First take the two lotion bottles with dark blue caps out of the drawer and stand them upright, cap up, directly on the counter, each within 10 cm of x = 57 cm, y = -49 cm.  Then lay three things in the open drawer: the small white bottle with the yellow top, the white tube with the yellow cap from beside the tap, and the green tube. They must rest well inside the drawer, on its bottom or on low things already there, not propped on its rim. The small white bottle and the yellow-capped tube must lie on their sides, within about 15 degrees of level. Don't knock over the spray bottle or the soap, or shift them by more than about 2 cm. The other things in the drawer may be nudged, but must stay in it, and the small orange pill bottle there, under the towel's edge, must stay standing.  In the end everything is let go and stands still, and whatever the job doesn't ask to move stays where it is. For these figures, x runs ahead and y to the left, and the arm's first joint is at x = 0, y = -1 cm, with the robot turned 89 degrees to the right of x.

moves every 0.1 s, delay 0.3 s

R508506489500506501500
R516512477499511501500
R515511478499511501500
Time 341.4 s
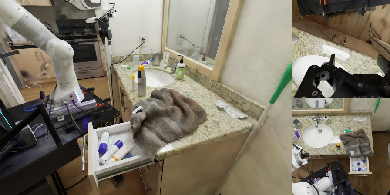C531 R423550519503600491436509576088e345465434

R519513473499513501500
R522515470499516500500
R523515469498516500500
R525516466498517500479
R526517464498518500479
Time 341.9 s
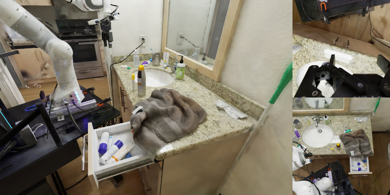C531 R427553512499600490444507583088e344465435

R526517463498518500481
R525518461497519500473
R524518460497519501482
R524518460497519501483
R524518458497519501493
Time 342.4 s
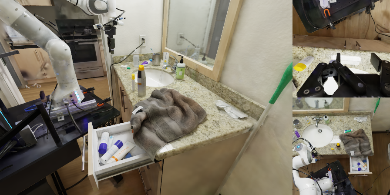C531 R435560498493599490465507594066e345464438

R523518457497519501500
R522518457497519501500
R521518456497519501500
R521518456497519501500
R520518455497519501500
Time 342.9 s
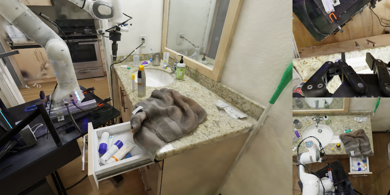C531 R443567483487599490488508599048e348462442

R515513467497514500500
R514512467497513501500
R515512464497514501500
R517513458497517501500
R516510465497513501500
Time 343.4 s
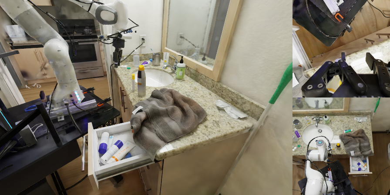C531 R448572470483598492507509599048e352461445

R516510464497513501500
R517511462496514502500
R517512456496517502500
R515510463496513502500
R515511461496514502500
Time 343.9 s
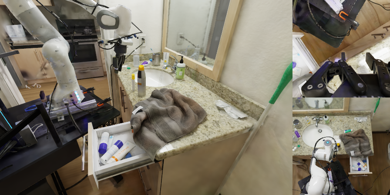C531 R451578457479598495526510596048e358460447

R514512459496514502500
R515513453496516502500
R513510460497513502500
R512511459497514502500
R511512458497515503500
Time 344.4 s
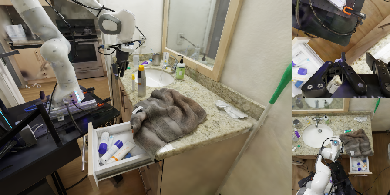C531 R455582443476597498543513589048e366459448

R511513454497516503500
R510511462497513502500
R510512461498514502500
R510512461498515503500
R509514457499517503500
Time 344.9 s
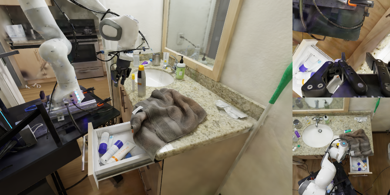C531 R456587430473596500556515582048e374459448

R509512464499515502500
R509513463499515502500
R508513461499516503500
R508514457499517503500
R507512463499514503500
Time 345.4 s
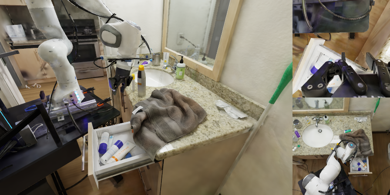C531 R457592414470595504569519570048e385460447

R506513462499515503500
R505513461500515503500
R504514456500517503500
R504512463500514503500
R502512462500514503500
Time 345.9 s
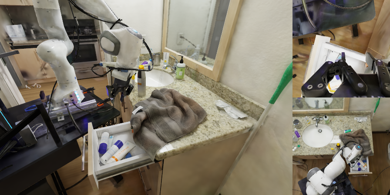C531 R457596402468594508579522557048e394463445

R501513461501514504500
R499513457501516504500
R500510464501513504500
R499511463501513504500
R498511464502513504500
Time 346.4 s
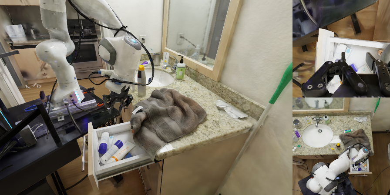C531 R456602386468594513588525539048e405468441

R498511463502514504500
R498509468502512503500
R499508472502510503500
R500506478502509502500
R501504481502508502500
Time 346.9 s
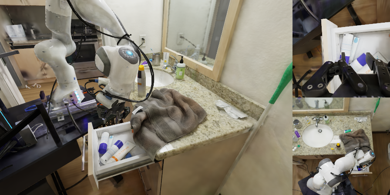C531 R453607372467593518593528524048e414474436

R501503484502507502500
R502502486502506502500
R502501488502506501500
R502501490502506501500
R502501490502506501500
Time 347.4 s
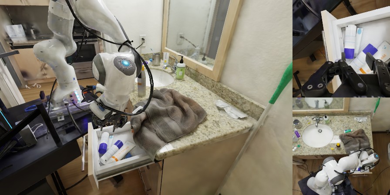C531 R452609365466592521594530517048e418479432

R501500490502506501500
R502500492501505501500
R503499495501504501500
R503498498501503501500
R504497500502503501500
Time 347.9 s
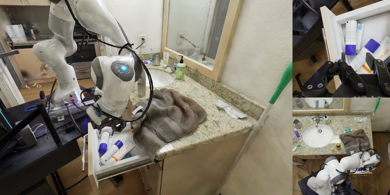C531 R451611361467591523594531513048e420481430

R504497500502503500500
R504497500502503500500
R503498499
R501499499
hold
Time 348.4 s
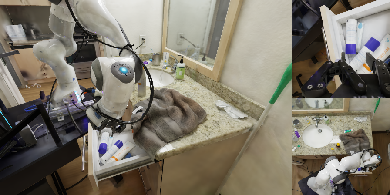C531 R452611361467591524594531512048e421482429

hold
hold
hold
hold
hold
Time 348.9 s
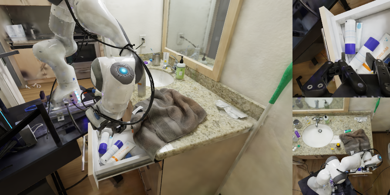C531 R452610360467591525594531511048e421483428

R498505506503500500500
R495511512507501500500
R492519519512501499500
R489524522516500498500
R488528523518500498500
R488529523519500498500
R488529523519500498500
R489530523518500498500
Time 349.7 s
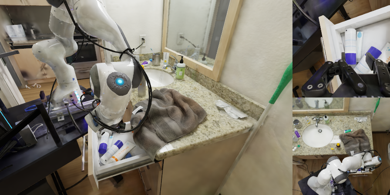C531 R449616368468586539595530512048e423486425

R490529521516500498500
R491529518513499498500
R492527514509499498500
R493526511506499498500
R494523508503499498500
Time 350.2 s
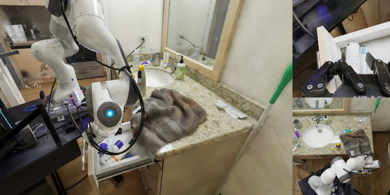C531 R444627377470576558595525516048e425494418

R495521506
R496519503
R496518501499498498500
R496514499498498498500
R496511498498498498500
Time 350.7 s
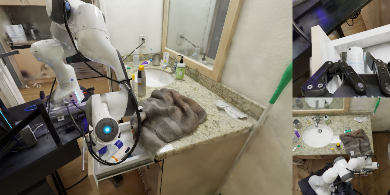C531 R442635382471572563596524517048e427499415

R496508497498498498500
R495507496498499498500
R495506496498499498460
R495505497499499498460
R495504499499499499460
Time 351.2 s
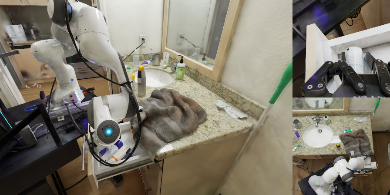C531 R442637383471572563596524517048e428500414

R495504500499499499461
R495504500499499499462
R496504500499499499462
R496504500
R495504500
